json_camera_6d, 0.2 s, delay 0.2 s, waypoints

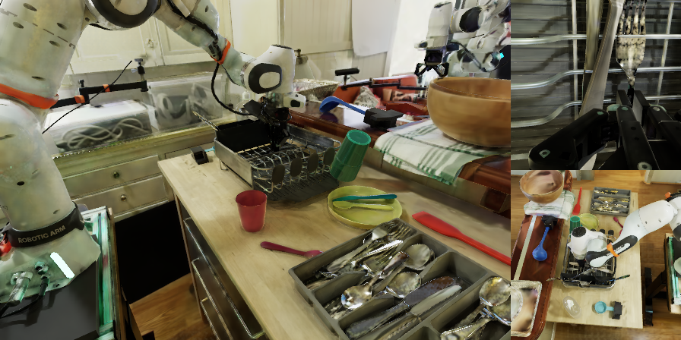R 74 -82 978, -2 84 55, -51 -48 71, 8. Camera 428, -5 -90 -44
{"arm": {"position": [0.074, -0.082, 0.978], "rotation": [-0.858, 0.268, -0.437, -0.513, -0.480, 0.712], "gripper": 0.008}}

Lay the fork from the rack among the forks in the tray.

{"arm": {"position": [0.072, -0.082, 0.978], "rotation": [-0.861, 0.262, -0.437, -0.509, -0.481, 0.714], "gripper": 0.000}}
